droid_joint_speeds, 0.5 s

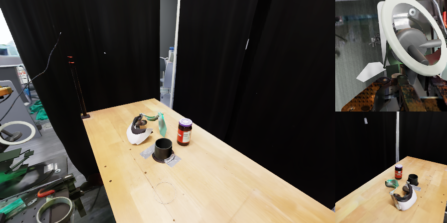R joints 67 -20 28 -166 -9 137 -78, 28 290 134, 25 -18 -95, -6 -98 17, 23. Camera 320 -324 480, 48 75 -46, 85 -52 4

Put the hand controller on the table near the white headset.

[-0.07, 0.07, -0.05, 0.06, -0.03, -0.04, -0.02, 1.00]
